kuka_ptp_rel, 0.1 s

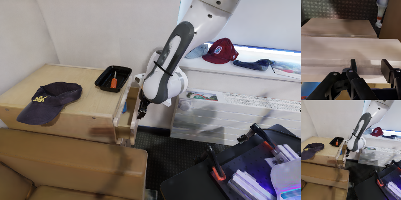R joints 4 54 14 -117 -4 180 -48, 543 223 -76, 12 21 -97, -88 48 -1, 47. Camera 62 429 478, 66 -36 -66, -43 -90 6

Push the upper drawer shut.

PTP_REL {A1 0.08, A2 0.76, A3 0.48, A4 1.12, A5 0.09, A6 0.16, A7 0.15}
GRIP(46.5)
